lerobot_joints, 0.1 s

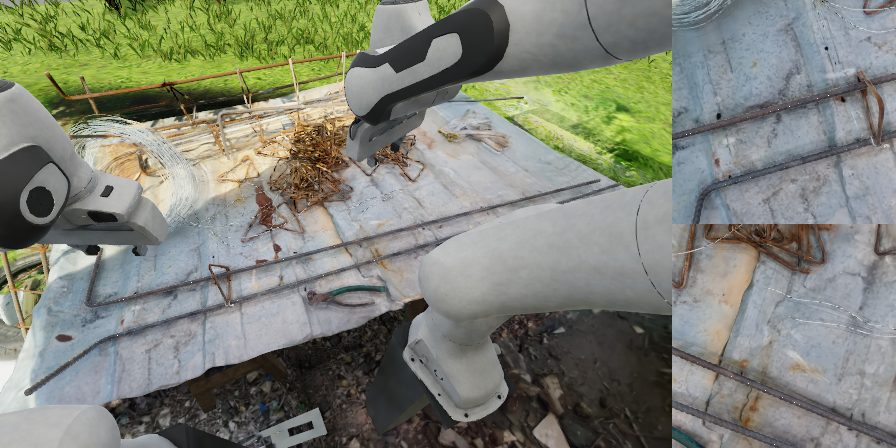R joints 2 -32 -3 -160 -4 126 29, 341 -318 276, -2 -3 -100, 31 -95 2, 60. L joints -12 -39 -5 -166 -2 128 51, 298 222 269, 3 3 -100, -38 -93 -4, 65. Camera -123 0 708, 58 -25 -77, -39 -92 1
{"right_j1.pos": 2.2, "right_j2.pos": -32.1, "right_j3.pos": -2.8, "right_j4.pos": -159.5, "right_j5.pos": -4.0, "right_j6.pos": 126.2, "right_j7.pos": 29.2, "right_grip.pos": 77, "left_j1.pos": -12.4, "left_j2.pos": -39.5, "left_j3.pos": -5.3, "left_j4.pos": -166.2, "left_j5.pos": -1.6, "left_j6.pos": 127.8, "left_j7.pos": 51.4, "left_grip.pos": 84}

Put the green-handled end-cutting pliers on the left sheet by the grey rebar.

{"right_j1.pos": 4.5, "right_j2.pos": -21.3, "right_j3.pos": -8.1, "right_j4.pos": -158.8, "right_j5.pos": -7.4, "right_j6.pos": 134.9, "right_j7.pos": 10.4, "right_grip.pos": 65, "left_j1.pos": -24.5, "left_j2.pos": -34.3, "left_j3.pos": -9.9, "left_j4.pos": -170.0, "left_j5.pos": -4.1, "left_j6.pos": 138.1, "left_j7.pos": 58.2, "left_grip.pos": 78}
